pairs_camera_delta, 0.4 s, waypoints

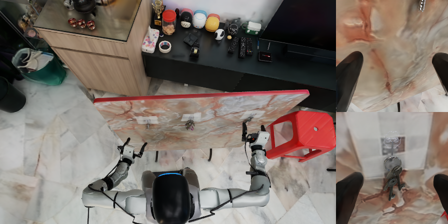R 423 74 997, 9 -81 58, 100 9 -2, 75. L -166 159 1076, 28 -70 65, 95 29 -10, 75. Camera 1440, 0 -35 -94

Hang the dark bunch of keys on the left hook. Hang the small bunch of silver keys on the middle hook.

R: rotation rx=+0.1 ry=+0.0 rz=+0.0 | L: position x=+68 y=-52 z=-65 rotation rx=+23.5 ry=+1.8 rz=-12.9
